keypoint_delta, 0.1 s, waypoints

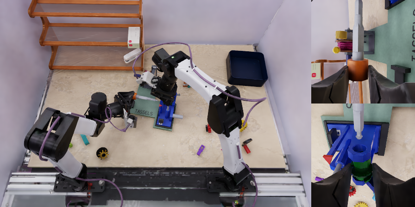R 60 856 488, -25 97 -6, 19 11 98, 32. L -92 863 509, 83 26 50, -7 93 -36, 30. Camera 966, 1 88 48, 100 -1 0

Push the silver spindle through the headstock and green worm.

R501504499504502531492495469 L500501499502472512498527490
